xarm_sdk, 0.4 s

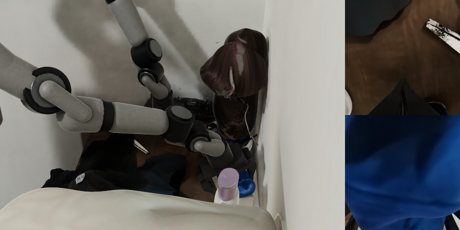R 624 -16 58, 35 13 -93, 87 32 37, 89. L 428 194 29, 4 -2 -100, -98 20 -4, 0. Camera 597 -948 934, -10 80 -59, 99 13 0
right.set_servo_cartesian([623.5, -16.2, 57.8, 158.2, -0.1, 110.5])
right.set_gripper_position(839)
left.set_servo_cartesian([428.2, 193.6, 28.8, -177.7, -0.8, -101.3])
left.set_gripper_position(0)

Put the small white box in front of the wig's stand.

right.set_servo_cartesian([620.7, -9.0, 51.3, 158.6, -0.6, 110.7])
left.set_servo_cartesian([423.5, 199.6, 47.0, -178.1, -0.5, -100.4])
